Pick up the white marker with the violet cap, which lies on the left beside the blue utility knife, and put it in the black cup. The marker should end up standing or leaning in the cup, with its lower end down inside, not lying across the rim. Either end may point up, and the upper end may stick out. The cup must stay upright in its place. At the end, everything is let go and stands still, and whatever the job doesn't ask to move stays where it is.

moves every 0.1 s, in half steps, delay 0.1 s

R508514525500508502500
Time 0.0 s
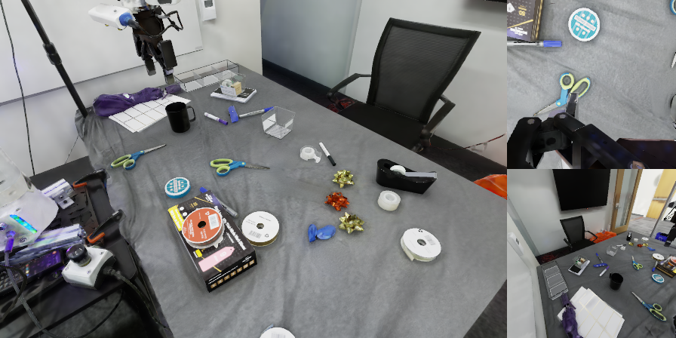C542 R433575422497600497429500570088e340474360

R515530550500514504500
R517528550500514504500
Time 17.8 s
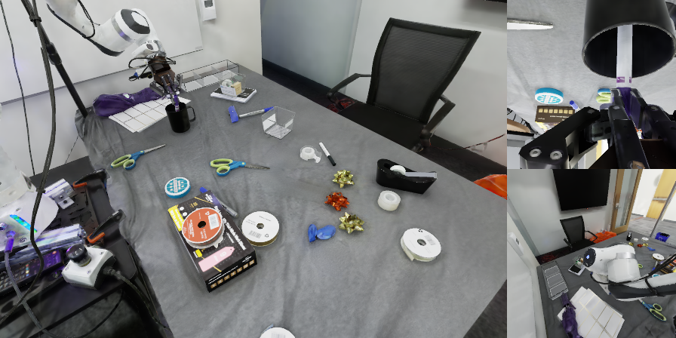C542 R419621483538573443583500556014e349508429

R498498500500498500528
R498498500500498500528
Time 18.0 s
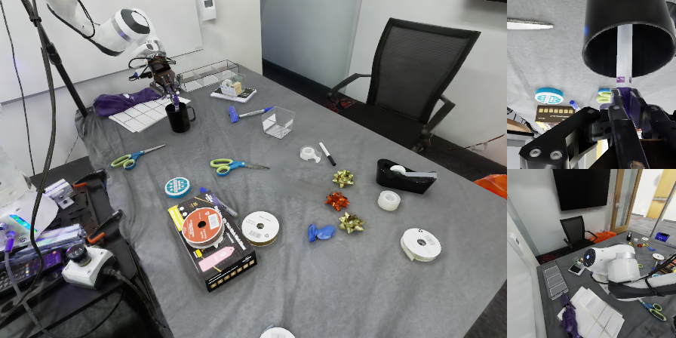C542 R419621483538573443583500556014e349508429

R500498500500498500528
R500498498500500500519
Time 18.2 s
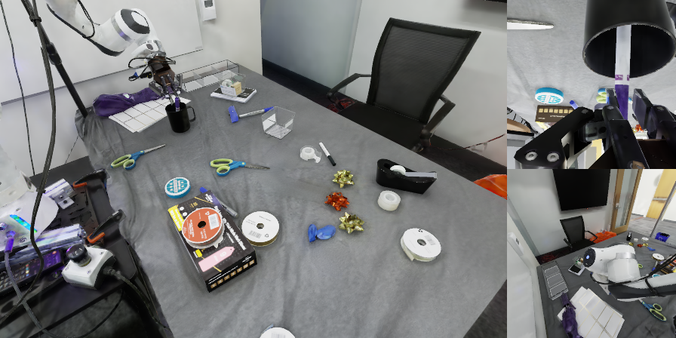C542 R419621483539573443583500556027e349508429

R500498498500500500511
hold
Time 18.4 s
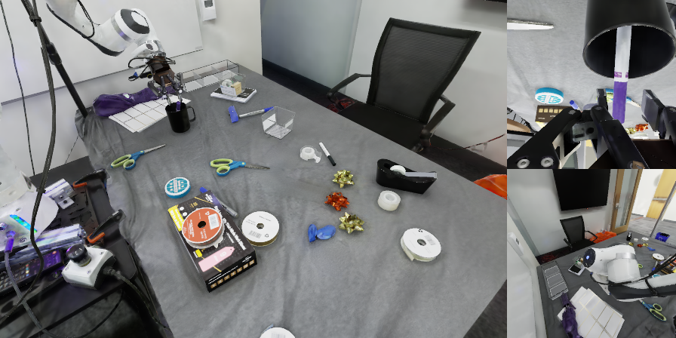C542 R419621483539573443583500556041e349508429

hold
hold
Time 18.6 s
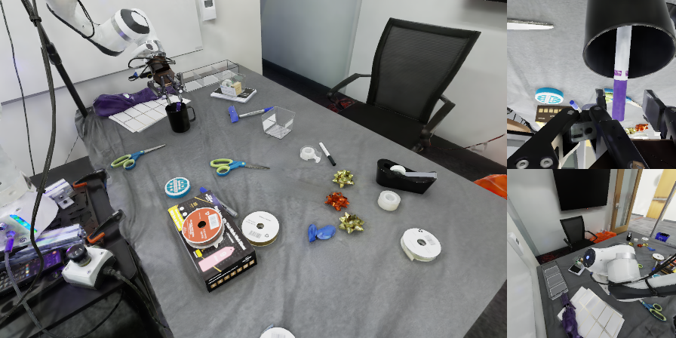C542 R419621483539573443583500556042e349508429

hold
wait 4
R495482508500500500518
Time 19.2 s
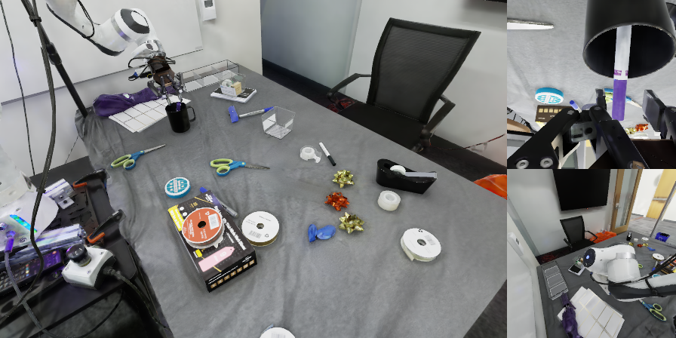C542 R419621483539573443583500556042e349508429

R488466519500500500518
R479442532500500500516
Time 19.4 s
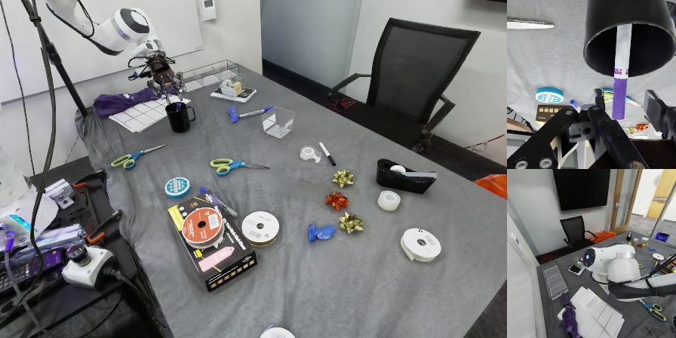C542 R419620483538573443583500556048e349508428

R471424545500498500507
R471424545
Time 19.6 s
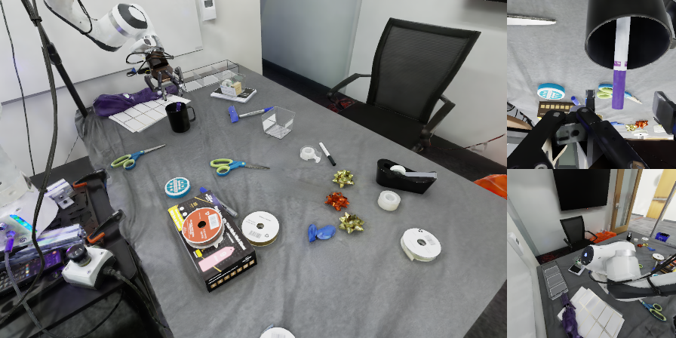C542 R417615485539572443583500556060e348507428

R476434540
R485462527
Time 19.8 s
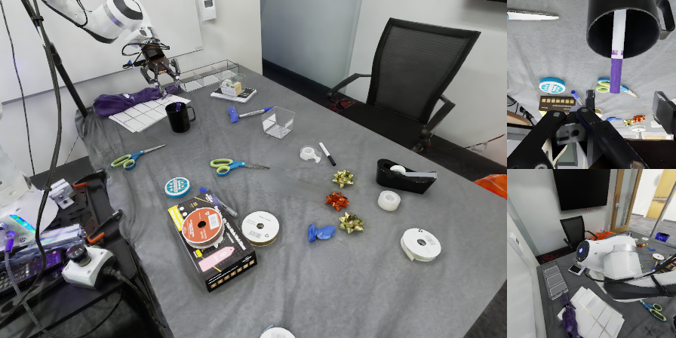C542 R415609488539572443582500557060e347506427

R494486516
R499502508
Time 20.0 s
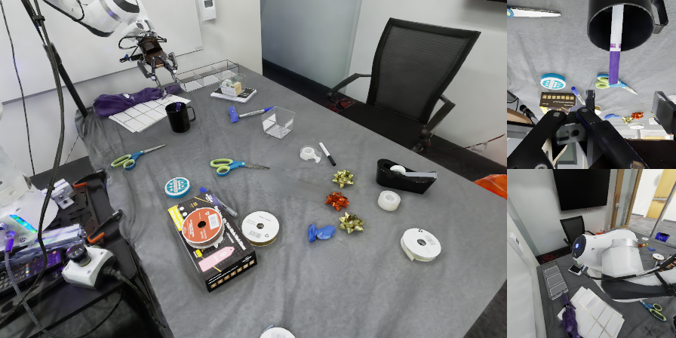C542 R414605490539573444582499557060e347505427

R499508506
R501508506
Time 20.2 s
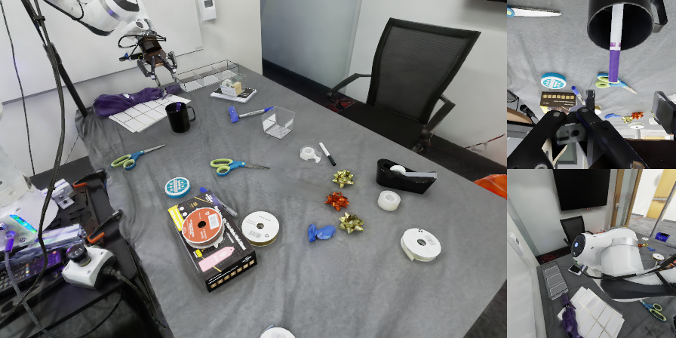C542 R414604490539573444582500557060e347505427

R501508506
R503506506
